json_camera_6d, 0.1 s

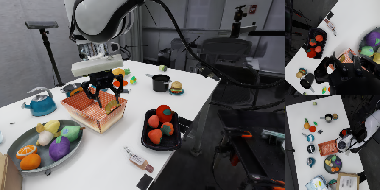R -121 30 549, 15 88 45, -96 23 -14, 58. Camera 459, -2 -87 -49
{"arm": {"position": [-0.121, 0.030, 0.549], "rotation": [0.224, 0.409, -0.885, -0.963, 0.230, -0.138], "gripper": 0.058}}

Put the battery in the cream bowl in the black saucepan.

{"arm": {"position": [-0.151, 0.014, 0.566], "rotation": [-0.023, 0.363, -0.931, -0.995, 0.078, 0.055], "gripper": 0.065}}
